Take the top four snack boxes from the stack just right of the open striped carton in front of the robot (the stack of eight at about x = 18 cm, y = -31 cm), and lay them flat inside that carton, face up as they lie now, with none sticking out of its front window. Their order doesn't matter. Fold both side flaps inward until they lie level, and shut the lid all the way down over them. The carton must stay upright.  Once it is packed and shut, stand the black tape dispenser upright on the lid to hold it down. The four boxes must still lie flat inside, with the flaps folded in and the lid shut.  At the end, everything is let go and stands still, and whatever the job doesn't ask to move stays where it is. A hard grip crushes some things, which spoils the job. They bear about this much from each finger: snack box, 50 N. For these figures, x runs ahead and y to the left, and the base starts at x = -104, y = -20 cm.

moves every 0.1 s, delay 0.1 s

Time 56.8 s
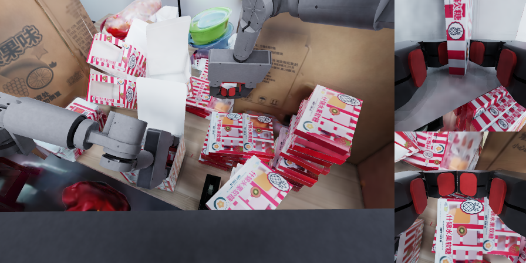C555 R533642395504591540599501490001e574522301 L473682348513586549525449582013e397565313 E500554

R502514496497501500499 L498504490491500502540
R502513497 L498503490490500502540
R502513497498502500499 L498503490490500502540
R502513497498502500499 L498503491491500502525
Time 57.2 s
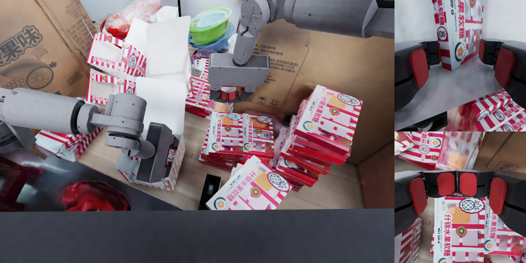C555 R534647394504593537599500488001e573525302 L472684345510592538527461588090e397563313 E500554

R502514497498501500499 L499503491492500502510
R502513497498501500499 L499503491492500502500
R501513497 L500496493495500501500
R500514496499501501499 L500488496
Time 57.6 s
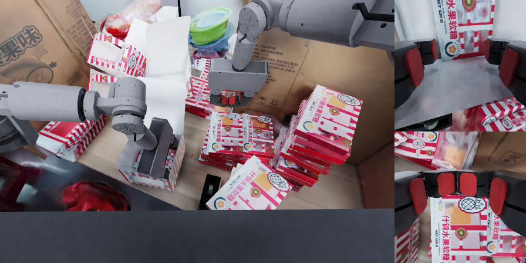C555 R534652393505594535599500486001e573529304 L471685342507596528528471591106e397562313 E500554

R500513496 L500485498
R500513497 L499486499
R500508498 L500486498
R500503499 L500485498
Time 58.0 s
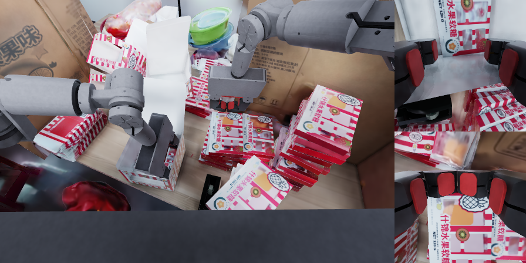C555 R534658391504594534599501486001e573531304 L471679341507596527529472592106e397559313 E500554

L500488499
R498500495499498500499 L499491499
R495500489499496500499 L499491499
R494500487500495500499 L500490499
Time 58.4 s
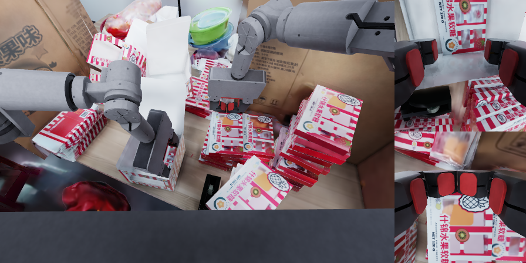C555 R533659390503594534599501488001e573530304 L471675341507596527529472592106e397557313 E500554

R494499488500495500499 L500491499
R494499488500495500499 L500491498
R495499488500495499499 L500491499
R494499487500495500499e509493501 L500491499
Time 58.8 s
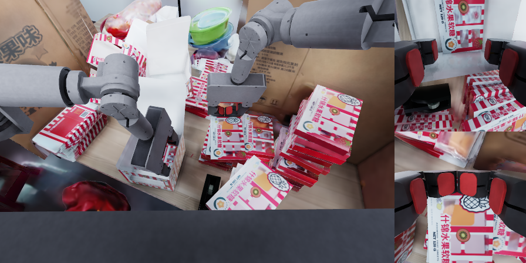C555 R530659384501594533600501495001e576526303 L471671341507596527529472592106e396554313 E500554

R494499487500495500499e510493501 L499491499
R495499488501495500499 L499490499
R494500488500494500499 L500490499501500499500
R494499488500494500499 L500490499
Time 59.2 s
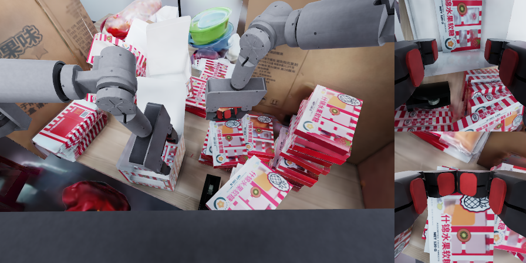C555 R528659378499594534600501503001e578523303 L471667340507596528529472591106e396552313 E500554

R495499489500495500499 L500491499
R497499494 L500489500502500500500
L500487499
L500489499502500500500
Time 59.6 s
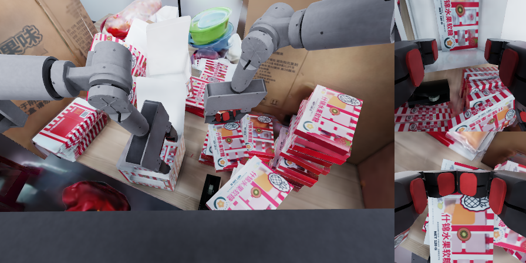C555 R526658376496594534600501508001e579521303 L471663340508595529529470591106e395550313 E500554

R503499505501503500499 L500491500503500499500
R505499510502505500499 L499491500503500499500
R505499513502505500499 L499490500503500499500
R504498513502504500499 L500490500503500499500
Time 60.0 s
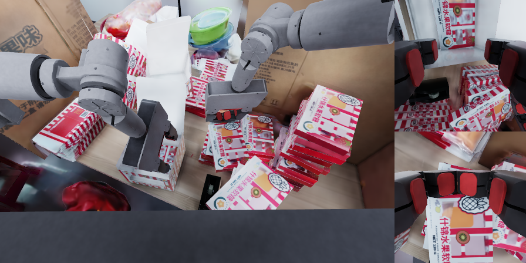C555 R528658378498594535600500504001e578521303 L471659340509594533529466589106e394548313 E500554

R504498513502504500499 L500492500503500499500
R504499513502505500499e498508503 L500494500
R504499514502505500499e498509504 L500495500502499500500
R505499513502505500499 L500495500
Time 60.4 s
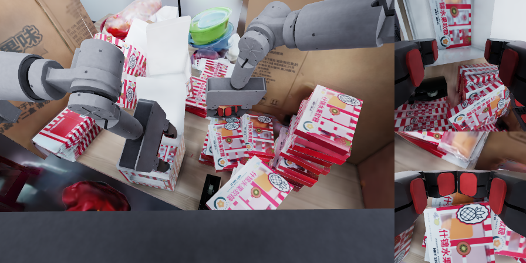C555 R530658384501593538600501497001e577524303 L471656340510593536528462588106e393546313 E500554

R505499513502505500499 L500495500502500499500
R504499512501504500499 L500495500
R502499507 L500497500
R501494505 L500493500
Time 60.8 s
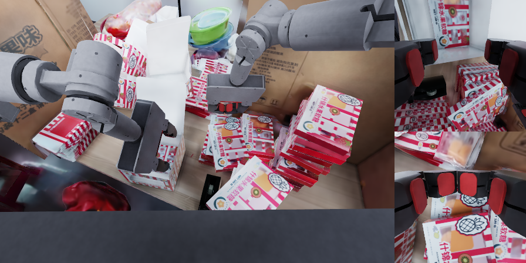C555 R532657389503592540600501491001e576526304 L471655339511592538528460587106e393545312 E500554

R500489507 L500488500
R500487509 L500485500
R500489507 L500488500
R500490506 L500488500
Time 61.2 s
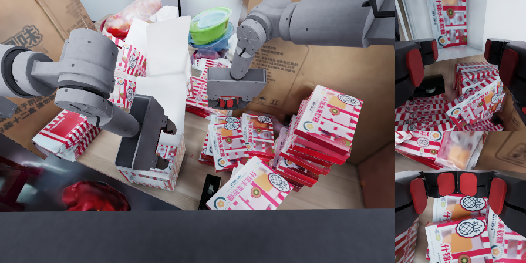C555 R532654391503592540600500491001e576526304 L471651340511592539528460587106e393543312 E500554

R500489507 L499487499
R501487508 L500486499
R501490506 L500488500
R500495503 L500493500
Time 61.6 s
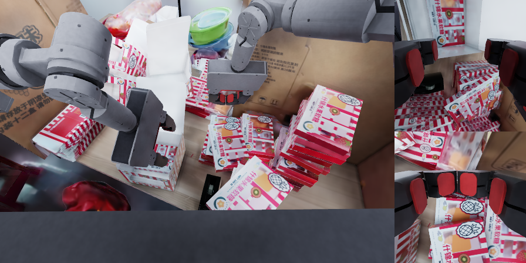C555 R532649395503592540600500491001e575527304 L471645340511592539527460587106e393540312 E500554

R499498501 L500498500
hold
hold
hold
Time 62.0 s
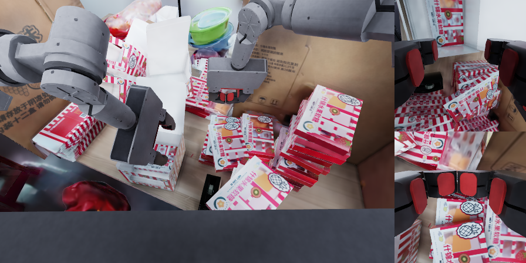C555 R532648395503592540600500491001e575527304 L471644340511592539527460587106e392539311 E500554

L503499499501502499500e497500500
L511497498501509497500e487502499
L521494497502517494500e473505497
L529488495504523491500e462508494
L532482491507526490500e457509491
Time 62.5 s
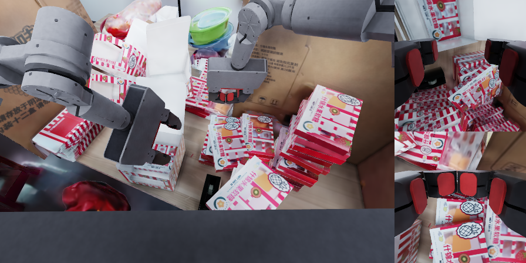C555 R532648395503592540600500491001e575527304 L477642339523589538540455580106e385541310 E500554

L531477489509525489500e457510488
L527475488510523490500e461510487
L520477489509518492500e469508488
L512484493506511495500e481504492
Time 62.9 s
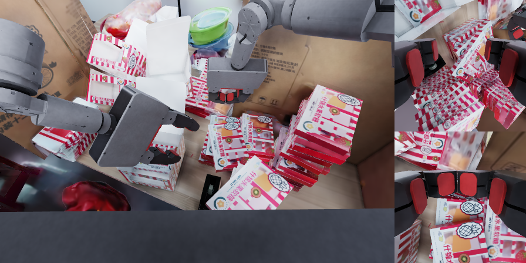C555 R532648395503592540600500491001e575527304 L489633334548580536557440556106e369544306 E500554

L504493497502504498500e493501497
L501498499
hold
hold
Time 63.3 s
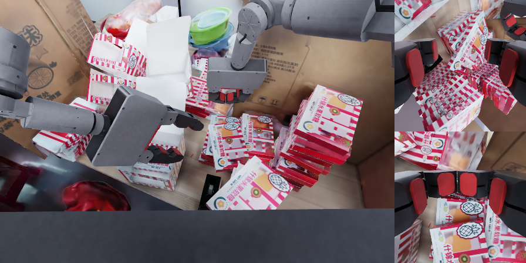C555 R532648395503592540600500491001e575527304 L491630333553577536559436550106e365546305 E500554

hold
L500500499e501500500
L502502497500502500500e500502500
L505505494499504500500e499505500
L508507490499507500500e499509501
L509509487498509500500e498512500
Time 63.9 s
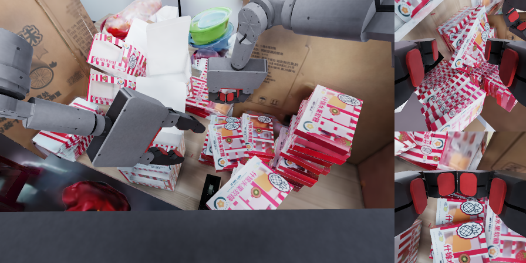C555 R532648395503592540600500491001e575527304 L492631331555577533561436547106e364547305 E500554

L511510485498510500500e498514500
L513510484498510499500e498516500
L515510484499511498500e496518498
L516509485499512497500e495520497
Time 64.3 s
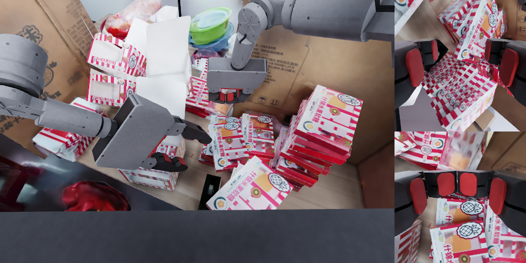C555 R532648395503592540600500491001e575527304 L497636325559577523567437539106e363553305 E500554

L516508486499512496500e494521496
L515507487500512495500e493521495
L515506490501511494500e493521494
L515505494502510494500e494522493
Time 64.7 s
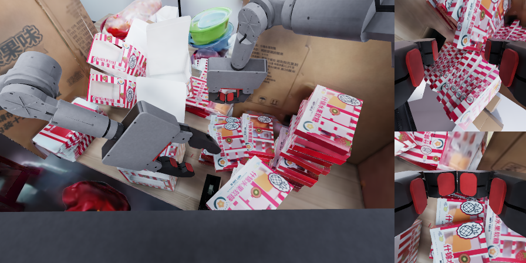C555 R532648395503592540600500491001e575527304 L503639320567573511569433526106e361562303 E500554

L514505497503510493500e495522493
L512506500504508493500e494520492
L510505504504506494500e495519492
L508506505504506495500e496518492
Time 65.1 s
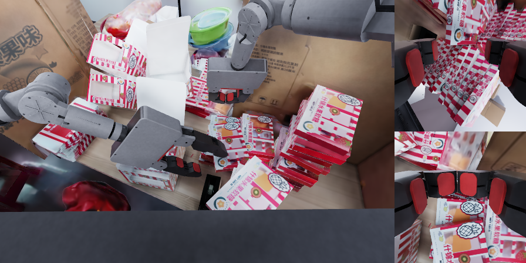C555 R532648395503592540600500491001e575527304 L509641319575566506565425514106e359571300 E500554

L506507507505505495500e496517492
L504506508505504495500e495515491
L502506509504503496500e496512492
L501506508504502497500e497510493
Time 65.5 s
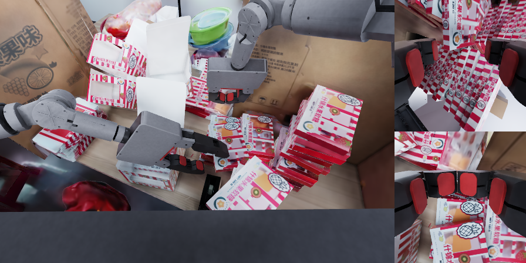C555 R532648395503592540600500491001e575527304 L511644322579561504561421504106e357577297 E500554

L501505507503501497500e497508494
L500504505502500498500e498506496
L500502503e499503498
Le500501499
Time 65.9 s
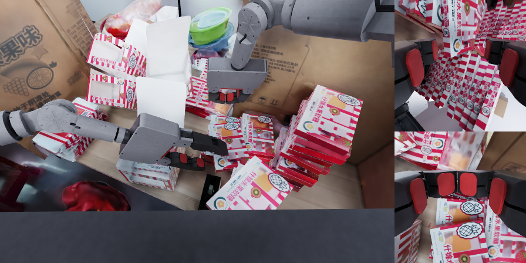C555 R532648395503592540600500491001e575527304 L511646325582557506557418500106e356581295 E500554

hold
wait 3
L504503501
L509507501
L511509500
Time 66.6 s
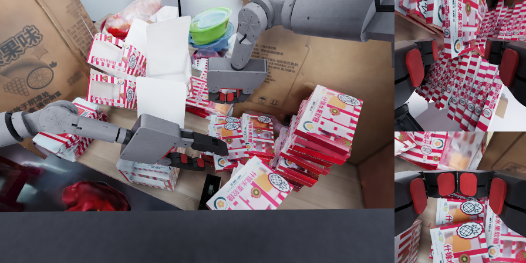C555 R532648395503592540600500491001e575527304 L512647326582557506557418500106e357582295 E500554

L510510500
L510509501
L509507501
L509507500
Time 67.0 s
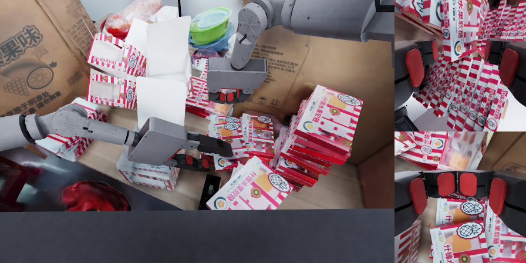C555 R532648395503592540600500491001e575527304 L516651326582557506557418500106e361584297 E500554

L508506500
L507506500
L505504501
L505503500
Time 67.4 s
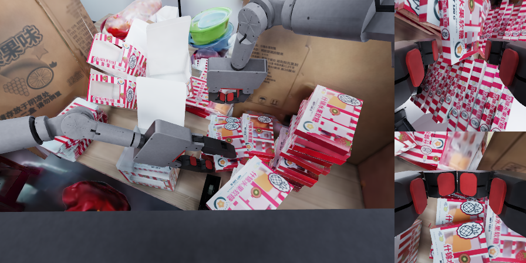C555 R532648395503592540600500491001e575527304 L519654326582557506557418500106e364585298 E500554

L505503500
L505504500
L505503500
L504502500
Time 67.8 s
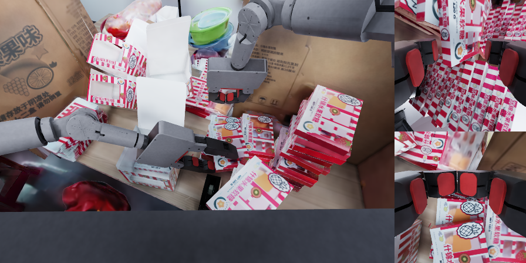C555 R532648395503592540600500491001e575527304 L521655326582557506557418500106e365586298 E500554

L504502501
L503502500
L503502500
L503502500
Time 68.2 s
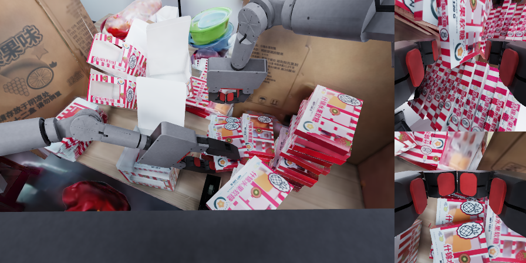C555 R532648395503592540600500491001e575527304 L523656327582557506557418500106e367586299 E500554

L503502500
L503502500
L503502500
L503501500
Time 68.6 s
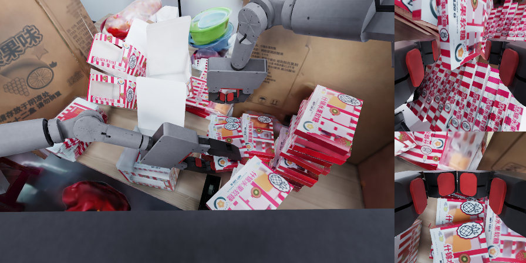C555 R532648395503592540600500491001e575527304 L524657327582557506557418500106e368587299 E500554

L503501500
L504501500
L504502500
L503501500
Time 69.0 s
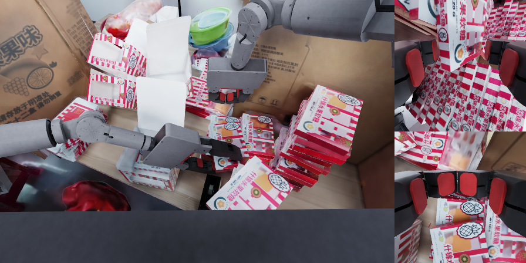C555 R532648395503592540600500491001e575527304 L525658327582557506557418500106e369587299 E500554

hold
hold
hold
hold
L501497500501499500460
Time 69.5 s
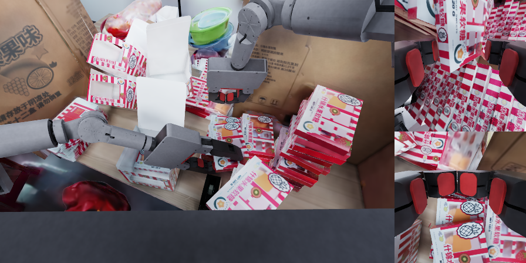C555 R532648395503592540600500491001e575527304 L526658327582557506557418500106e370587300 E500554

L502495500501499500460
L503491500500500500460
L504488500500501500460
L504486500499500500471
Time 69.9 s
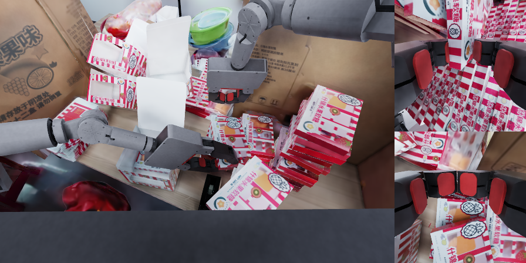C555 R532648395503592540600500491001e575527304 L527656326582557507557418499023e370586301 E500554

L504486499
L504487499
L503487499
L502486500
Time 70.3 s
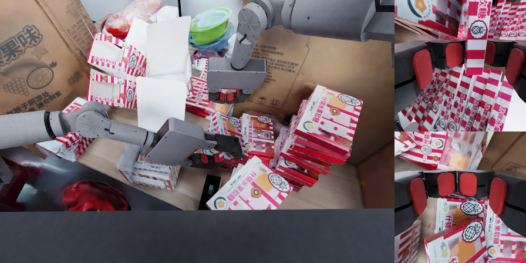C555 R532648395503592540600500491001e575527304 L528651326582557507557418501003e371582303 E500554

L502485500
L502486500
L501486501
L499485503
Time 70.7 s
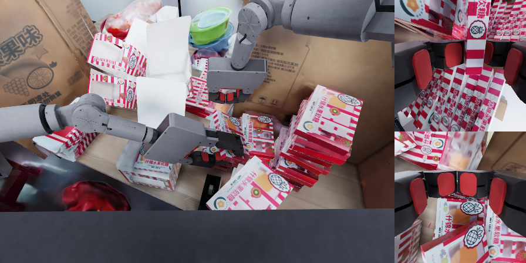C555 R532648395503592540600500491001e575527304 L529646326582558506558418501003e372579304 E500554

L499485503
L499485502
L499486502
L499486502
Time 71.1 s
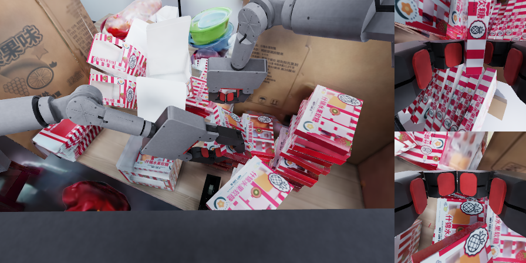C555 R532648395503592540600500491001e575527304 L529641327581558506558418500003e371575305 E500554

L499485503
L499485503
L499485503
L499486502
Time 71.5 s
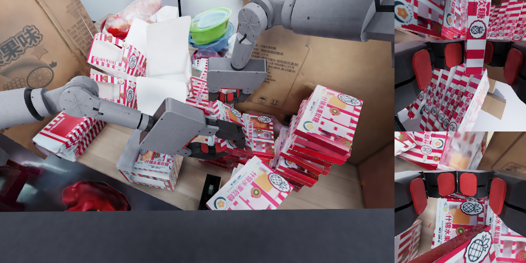C555 R532648395503592540600500491001e575527304 L528635327582558506558418500003e371572306 E500554

L499491501
L500497500
hold
hold
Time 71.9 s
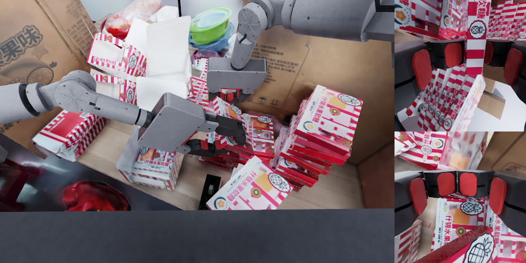C555 R532648395503592540600500491001e575527304 L528632328582558506558418501003e370570306 E500554

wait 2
L497497500e498496500
L489491499499498502498e494487500
L480484499499495504498e490476500
L472479500499493506498e486468498
L466478502499492507498e484464495
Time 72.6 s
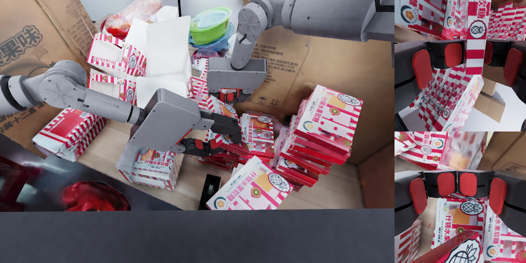C555 R532648395503592540600500491001e575527304 L522628327579561509561421505003e367564306 E500554

L464478504500491506498e483464493
L465481506501490505498e484468491
L471484507501491504498e488475492
L482490506501494503498e493484495
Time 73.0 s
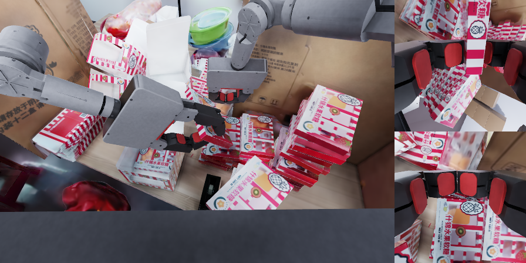C555 R532648395503592540600500491001e575527304 L508620329572567519566426514003e361551303 E500554

L493495503e498493498
L498498501
hold
hold
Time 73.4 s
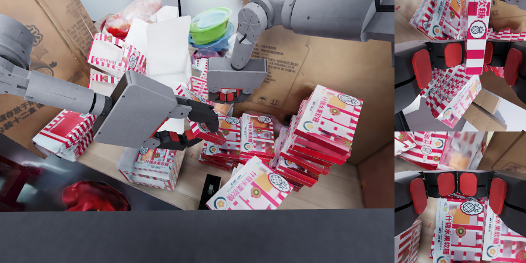C555 R532648395503592540600500491001e575527304 L504619330569569522567427516003e360548302 E500554

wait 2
L499501499e501499500
L497507495498499502498e504497502
L493514491495496505498e510493505
L488519488494494508498e515489507
L482523488494492510498e519487508
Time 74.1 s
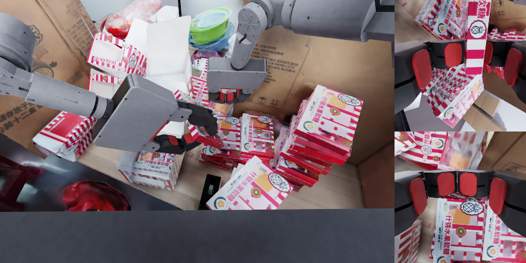C555 R532648395503592540600500491001e575527304 L503622328565573521569431522003e362546303 E500554

L477525490494490512498e521485508
L471525493495488513498e524483508
L466522497497486513498e524482506
L463518503499484513498e525481505
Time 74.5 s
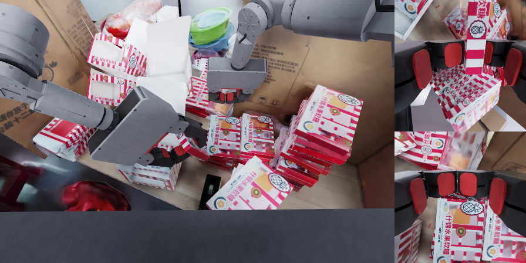C555 R532648395503592540600500491001e575527304 L492633324548584524575446539003e372540307 E500554

L461513506501484512498e526481504
L461508510503484511498e524482502
L463503513504484509498e523484501
L468498514505485507498e521486500
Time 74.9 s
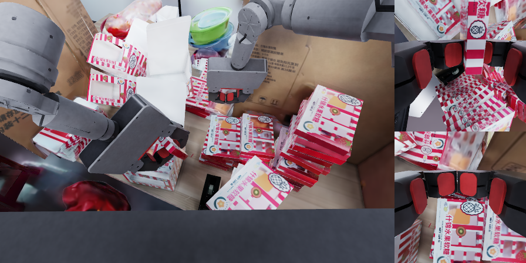C555 R532648395503592540600500491001e575527304 L476638327526590534571458556003e382533308 E500554

L473495514505488506498e518488500
L480495511505491504498e514491499
L488497506503495502498e508494499
L496498502e503497500
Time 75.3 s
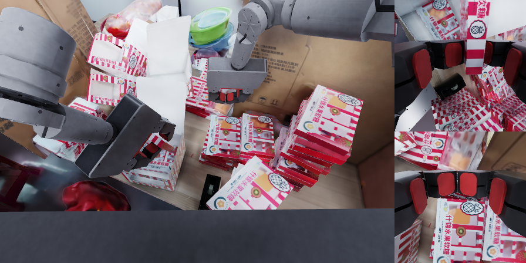C555 R532648395503592540600500491001e575527304 L467637332514589544564458564003e388529308 E500554

hold
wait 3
L500505500
L500511500
L500514501
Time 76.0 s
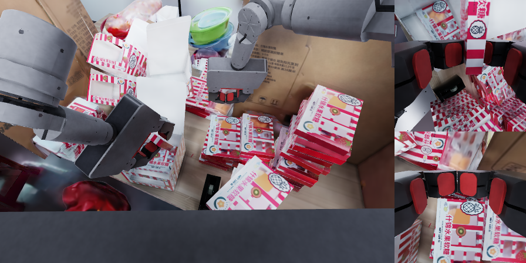C555 R532648395503592540600500491001e575527304 L466637333513588545564458564003e389529308 E500554

L501514500
L502513500
L503513499e503515505
L503514499e503516505
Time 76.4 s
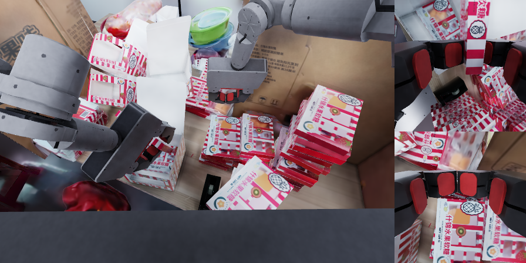C555 R532648395503592540600500491001e575527304 L466643333513588545564458564003e390532309 E500554

L502514499
L504513500
L506512501
L506512501
